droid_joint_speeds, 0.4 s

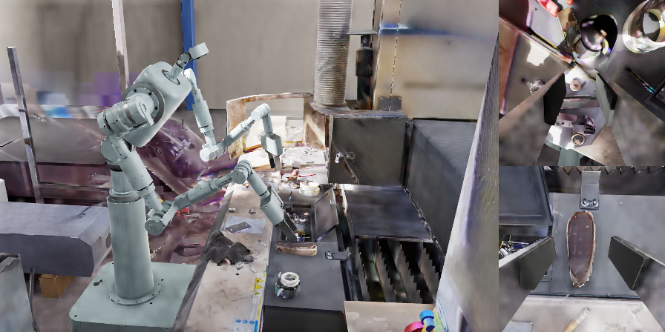R joints 154 -92 -81 -99 1 88 -11, 577 -323 59, 57 2 -82, 3 -100 0, 72. L joints -147 -97 121 -113 10 125 -59, 484 305 83, 18 12 -98, 55 -83 0, 40. Camera 573 -1774 844, -10 93 -34, 99 11 0

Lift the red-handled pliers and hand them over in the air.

[0.00, 0.00, 0.00, 0.00, 0.00, 0.00, 0.00, 0.19, -0.07, -0.21, -0.49, 0.66, 0.70, -0.60, -0.14, 0.55]
